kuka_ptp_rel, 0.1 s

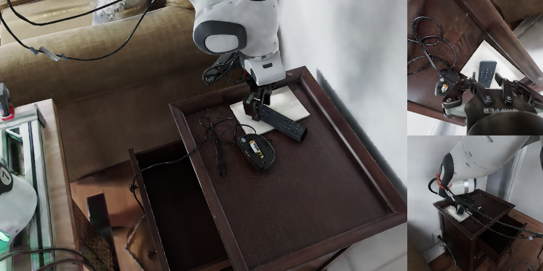R joints 62 70 -54 -101 66 138 29, 636 110 278, 11 -13 -99, 77 64 0, 61. Camera 303 -386 1026, 18 52 -83, 95 -32 0

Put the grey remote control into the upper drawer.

PTP_REL {A1 0.14, A2 0.16, A3 -0.15, A4 -0.04, A5 0.28, A6 0.00, A7 -0.10}
GRIP(60.9)
